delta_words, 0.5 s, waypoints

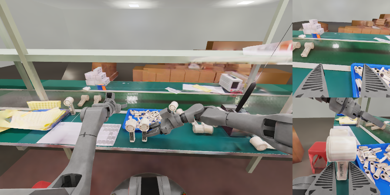R -6 533 551, -86 51 9, 10 -1 100, 39. L -210 460 749, 1 44 90, 100 -2 0, 119. Base. Camera 605, 0 46 89, 100 0 0

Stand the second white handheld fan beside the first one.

R left 2 down 7 near 2 tipaway 0 close 14 L right 0 close 1 B500500500
